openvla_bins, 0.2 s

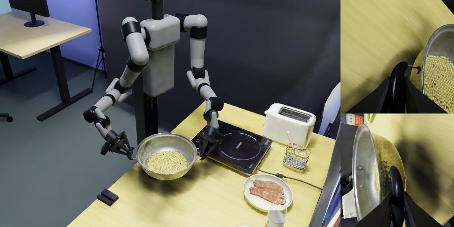R -184 182 1464, 76 65 -6, -54 68 50, 14. L 151 190 1453, -34 91 -24, -88 -40 -25, 19. Base. Camera 1107, 0 -83 -56

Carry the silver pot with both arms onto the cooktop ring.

138 115 120 126 129 127 0 138 113 120 126 128 127 0 128 128 128
